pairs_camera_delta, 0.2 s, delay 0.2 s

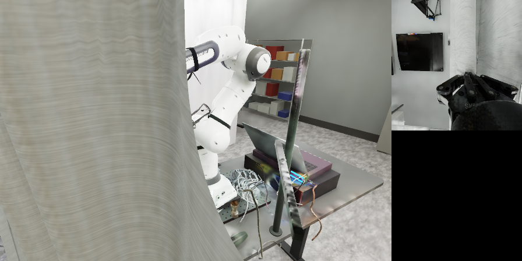R -382 -152 488, -83 39 -39, 52 33 -79, 6. Camera 728, 0 -93 -38

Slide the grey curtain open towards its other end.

position x=+25 y=+6 z=-17 rotation rx=-0.8 ry=+0.0 rz=+0.1 grip=-5
